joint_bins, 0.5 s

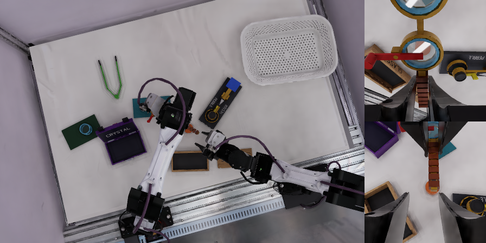R joints 59 83 37 28 14 5, 245 33 138, 68 66 -32, 70 -72 0, 35. L joints -35 113 103 -76 -11 -79, 316 86 135, 16 9 -98, 70 -71 5, 15. Camera 219 108 1322, 8 -2 -100, -26 -97 0

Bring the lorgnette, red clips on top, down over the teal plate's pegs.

128 128 128 129 129 128 107 128 128 128 128 129 128 0
